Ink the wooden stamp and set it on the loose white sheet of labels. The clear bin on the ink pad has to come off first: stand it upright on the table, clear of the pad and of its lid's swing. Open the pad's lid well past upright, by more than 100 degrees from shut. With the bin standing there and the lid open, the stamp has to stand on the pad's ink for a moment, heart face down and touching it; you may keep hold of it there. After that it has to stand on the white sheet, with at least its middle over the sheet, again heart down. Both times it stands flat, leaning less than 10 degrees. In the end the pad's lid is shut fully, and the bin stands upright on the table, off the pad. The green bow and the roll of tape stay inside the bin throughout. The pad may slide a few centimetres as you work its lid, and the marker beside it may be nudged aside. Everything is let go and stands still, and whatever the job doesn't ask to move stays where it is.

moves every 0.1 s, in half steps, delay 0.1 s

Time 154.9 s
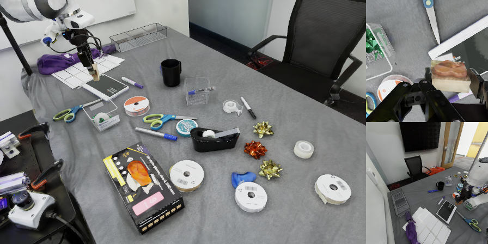C542 R403619461508600500476502597052e363477380

R478520576498524502490
R476522580498524500490
R478524584498528500490
R474526593498530498490
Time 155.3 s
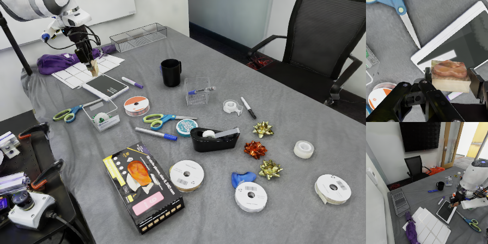C542 R399620471509600499488502599052e367481385

R478526576496524500490
R476528578496524500490
R478530582496528498490
R476530592496530498490
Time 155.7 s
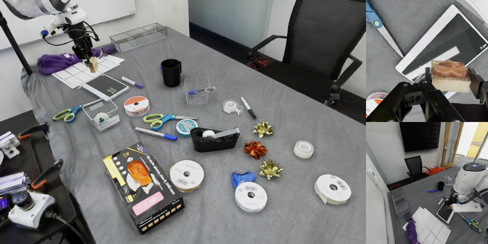C542 R394621482510600498501502600052e370484391

R480528574496524498490
R478530578496524498490
R478532582496526498490
R474534591496530496490
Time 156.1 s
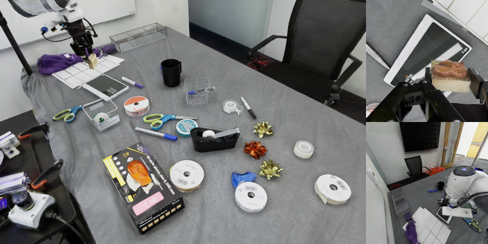C542 R390623493511599497513501599052e371489398

R480532574496524498490
R478536576496524496490
R478536580496526496490
R476538590494530496490
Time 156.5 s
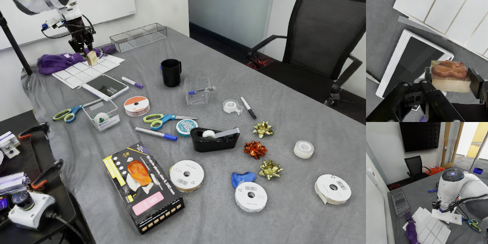C542 R386624503511599496525501597052e371494406

R481534572494524496490
R478548574494528496490
R481558568496532496490
R483562564496532494490
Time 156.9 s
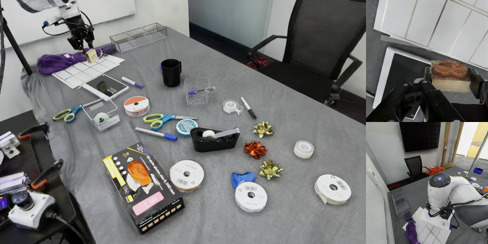C542 R382626513512599495538500593052e370500413

R487570546494530496490
R493572530494526496490
R500568518494522496490
R504562510496518496490
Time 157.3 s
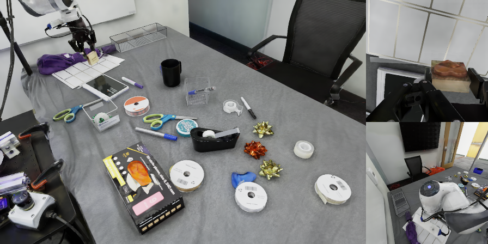C542 R380633519513599493550500587052e369507420

R502554508496516496490
R500544506496512496490
R498542508496508496490
R498540506496506496490
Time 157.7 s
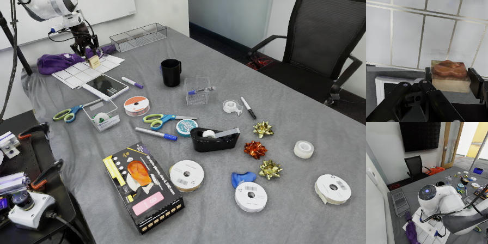C542 R381638519513599491556500583052e369511422

R498542506
R500542506
R500538506
R500532506
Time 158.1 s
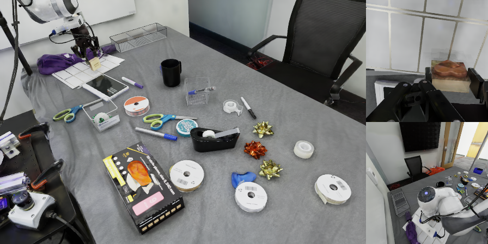C542 R381640519513599490557501582052e369512423

R500528506
R500524506
R500524506
R498524504
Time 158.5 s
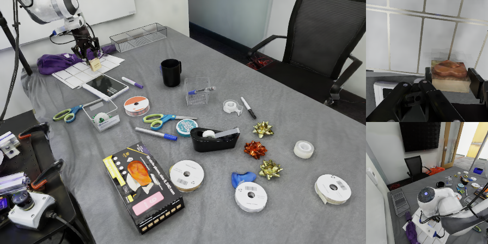C542 R381641520513599490558501582052e369513424

R498522504
R498516504
R500508504
hold
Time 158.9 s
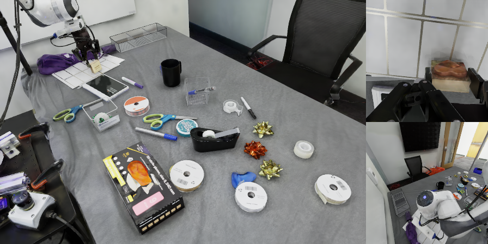C542 R380644520514598489558501582052e368515426

R504498500
hold
R500498496
R498498496
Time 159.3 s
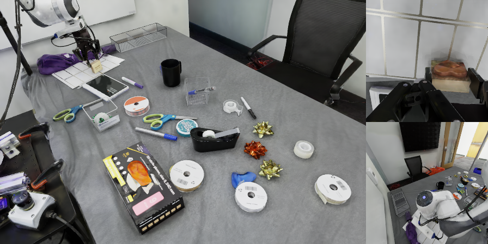C542 R381644521514598489558500581052e368516426

R498498496
R498498496
R498498496
R498498496
R498498496
R498498496
R498498496
R498498496
R498498496
R498498496
R498498496
R500498496500498502518
R500498496500498500518
R500498496500498500518
R500498498500498500511
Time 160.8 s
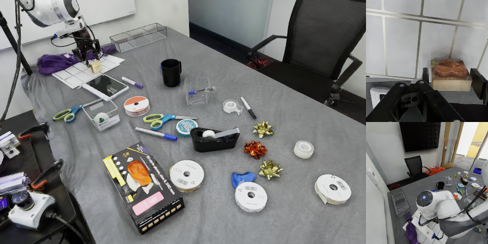C542 R381644520514598489558501582062e368515426

hold
hold
hold
hold
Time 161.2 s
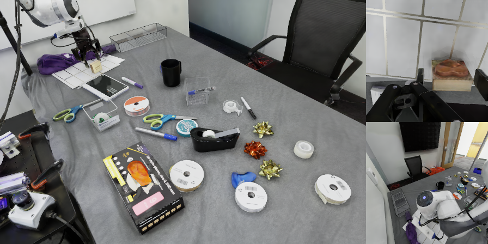C542 R380644520514598489558501582069e368515426

hold
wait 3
R506474494500502502509
R510448486500502504509
R527454463498504512510
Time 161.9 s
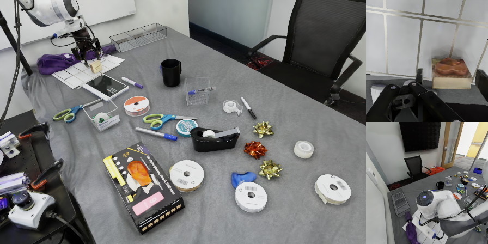C542 R381643520514598490557500582075e368514425

R537470437494508518500
R546492417492510522500
R533504431494508520500
R529510433494508520500
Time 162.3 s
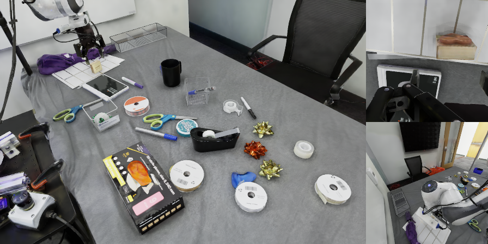C542 R388638513508599487559506581082e372509420

R525510435496508522500
R527508435496510524500
R523504448498508520500
R523502454498508518505
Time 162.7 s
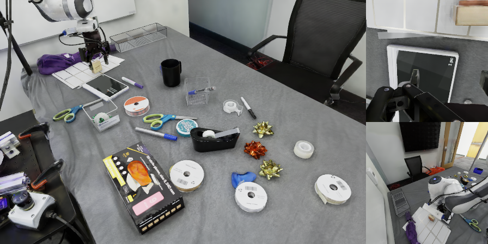C542 R394641502499599483561514578082e378508415

R517502462498508516505
R511502466498506516500
R509500472498506514500
R504498476498506512500
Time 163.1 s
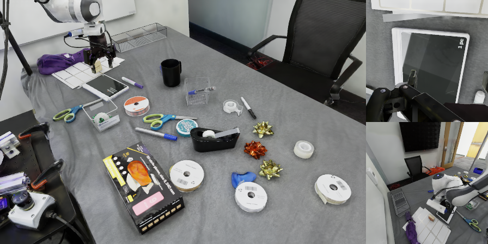C542 R399642495492598482561519577087e382507412

R502496480498506512500
R500496484500504510500
R500496486500504510500
R500496486498504510500
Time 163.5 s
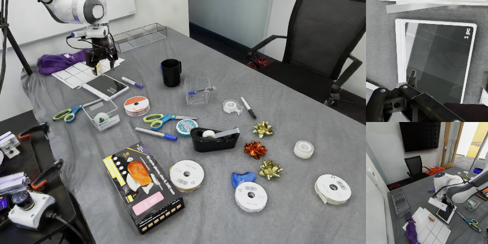C542 R401643492489598481562521576087e384507410

R502496488498506510500
R500494492500506508500
R496494498500504506500
R492494502500504506500
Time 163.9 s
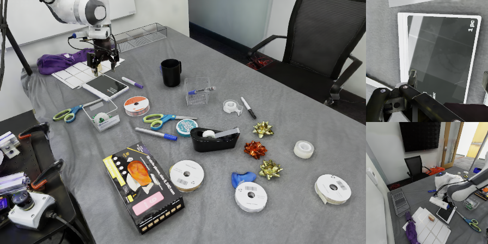C542 R402643489487597481562523575087e385507409

R490494504
R492494504
R492494504
R496494502
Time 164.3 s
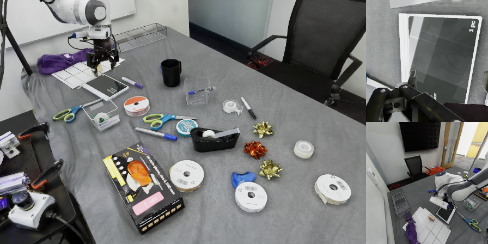C542 R402643489485597481562524575087e385507409

R498496502
hold
hold
hold
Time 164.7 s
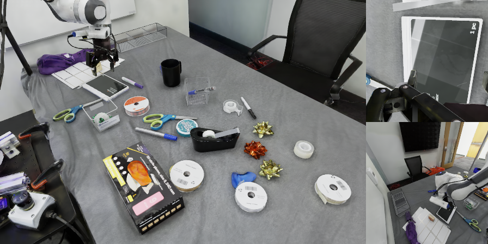C542 R401642489484597481563525574087e385506409

R504500502
R504500502
R504500502
R504502502
R502502502
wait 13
R510502506490500510500
R518504512478500520500
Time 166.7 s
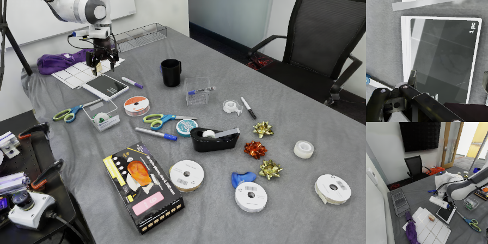C542 R401642489484597480562526574087e385507410

R526506521469500525500
R531512531467500529500
R529522535467502531500
R529532535465502531500
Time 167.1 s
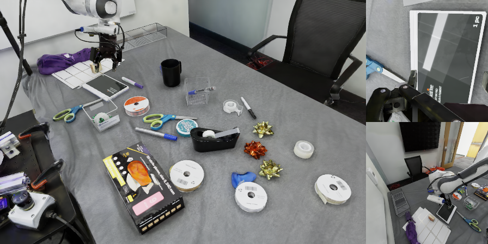C542 R404640489473590465558544569087e387517415

R521544526471502527500
R518554520480504522500
R520544522490504512500
R514528508496504506500
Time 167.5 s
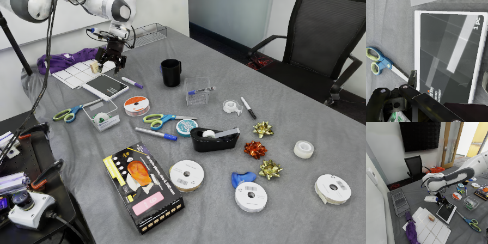C542 R404645490460578451549563560087e387539424

R508514496
R506504492
R504498486
R502498482
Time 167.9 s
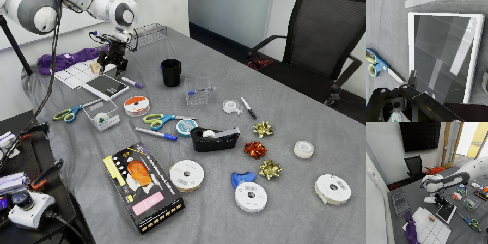C542 R404648491459577451549564559087e387545425

R500500476
R500498476
R500498476
R501496474502504496500
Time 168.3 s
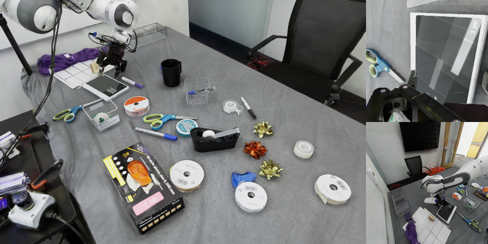C542 R403648489459576450548565559087e387544425

R502496478502504496500
R502494480502504496500
R504494484502506496500
R506494486502506496500
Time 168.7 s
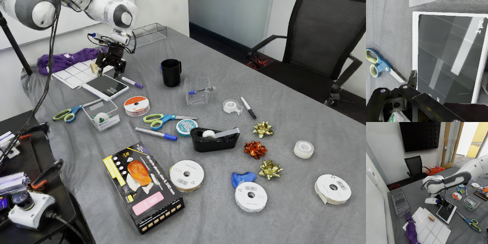C542 R402648488459576450548565560087e388542424

R506496486502506496500
R508496488502506496500
R504496484
R496500484
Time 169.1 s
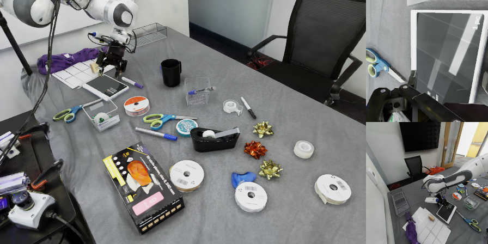C542 R404647488460578452550563560087e388540423

R486506486
R484510490
R486510496
R492506502
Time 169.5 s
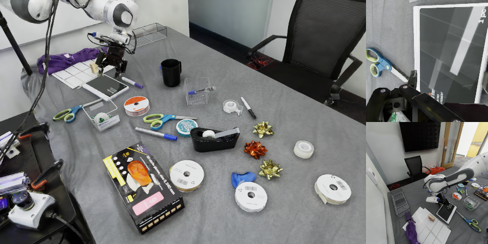C542 R403647486459578452551563559087e389537422

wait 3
R504500502
R504500502
R504500502
R504500502
R504500502
R504500502
hold
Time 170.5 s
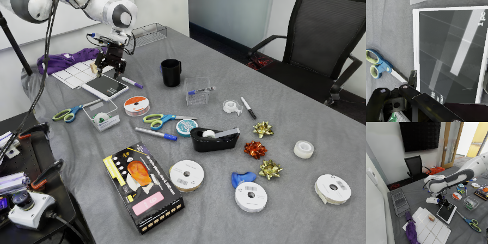C542 R402648486459578452551563559087e389537422

hold
hold
hold
hold
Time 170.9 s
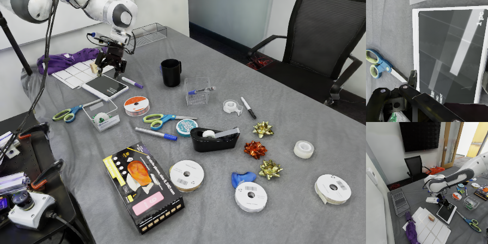C542 R403647487459578452551563559087e389537422

hold
hold
hold
hold
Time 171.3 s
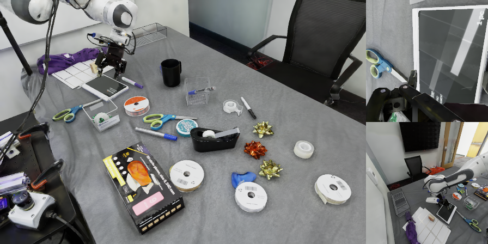C542 R403648486459577452551563559087e389537422

hold
hold
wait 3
R492478488496498504500
R484456480490498510500
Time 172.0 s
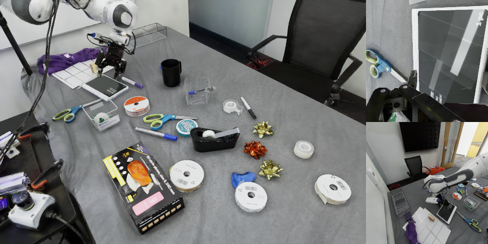C542 R403648486459577452550563559087e389538423

R484458482492498508500
R488466490496500506500
R492478496
R494484498
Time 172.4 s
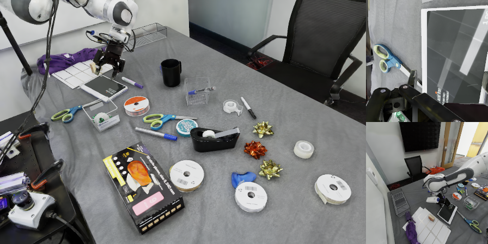C542 R402644484458574448548567556087e389537423

R494486498
R494488500
R494488500
R494490498
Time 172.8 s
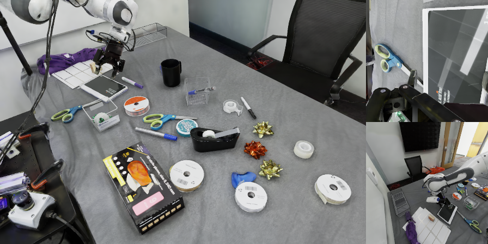C542 R401643484457574448548567556087e389537423

R494494496
R496498494
R498500494
R500502494
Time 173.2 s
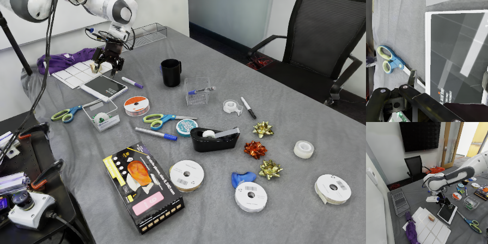C542 R401642485456574448548567556087e389536422

R502502496
R502502498
hold
hold
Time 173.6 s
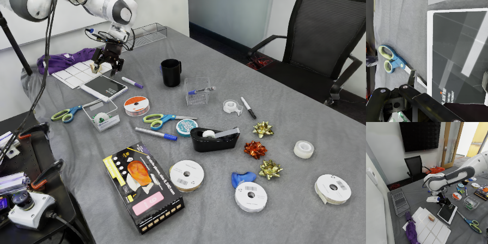C542 R400642484456573448547568556087e389536422

R502502504
R500504504
R500504504
R500504502
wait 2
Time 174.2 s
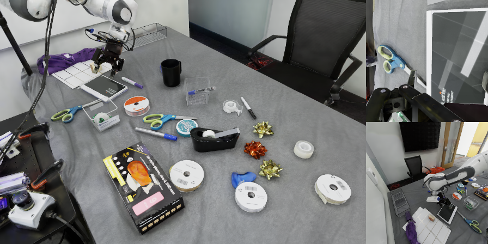C542 R401642484456574448548568556087e389536422

hold
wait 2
R514500514504498496500
R525502531506496494500
R529510533508494494500
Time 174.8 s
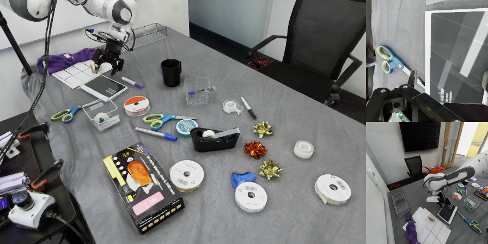C542 R401642485457574449548567557087e389536422

R527520533506494492500
R516534520504494494500
R506542510500496496500
R504540504
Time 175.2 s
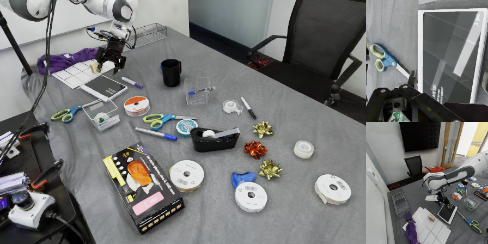C542 R403643487459577451548564560087e388536423

R502534498
R500526496
R498520492
R498516492
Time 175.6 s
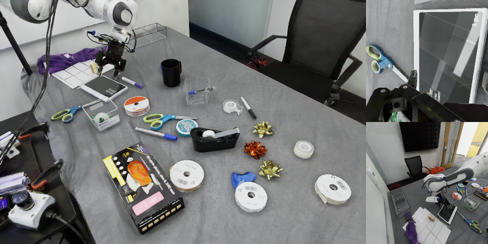C542 R402646487459577451548564560087e388537423

R496512488
R494508486
R498504486
R500500490
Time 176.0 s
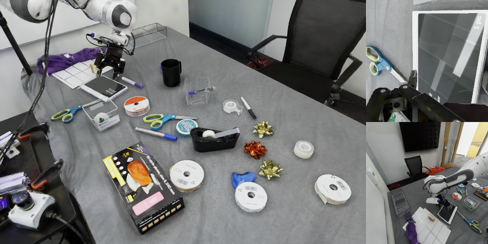C542 R401648486459577451548564560087e388537423

R504498492
R504498494
R504500496
R504500496
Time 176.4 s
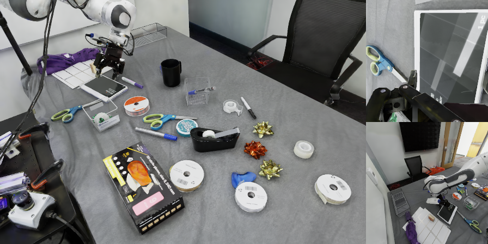C542 R401648485459577451548564560087e388536422

R504500496
R504500498
hold
hold
